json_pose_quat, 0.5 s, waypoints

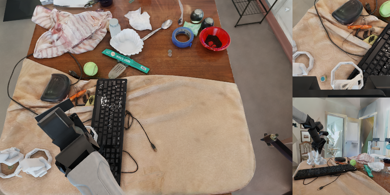R 346 163 154, 54 27 -80, 31 -94 -11, 24. Camera 155 -3 767, 38 -14 -91, -35 -94 0
{"arm": {"position": [0.346, 0.163, 0.154], "rotation": [0.102, -0.939, -0.132, -0.302], "gripper": 0.024}}

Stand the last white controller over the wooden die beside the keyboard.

{"arm": {"position": [0.277, 0.232, 0.165], "rotation": [0.119, -0.921, -0.187, -0.321], "gripper": 0.000}}
